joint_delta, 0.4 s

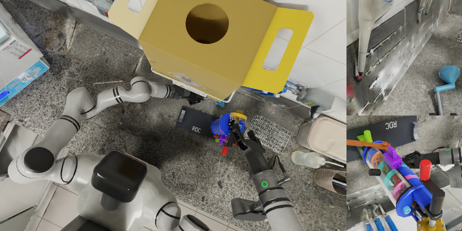R joints -9 44 -31 -116 -60 -83 40, 313 -266 364, 67 39 -63, -8 88 47, 57. L joints -52 -114 114 67 121 44 -156, 441 -123 33, 34 -69 -63, -90 -44 0, 23. Camera 216 -84 933, 10 4 -99, 41 -91 0

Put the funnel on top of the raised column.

R500500500500500500500499 L422474520386447442528499
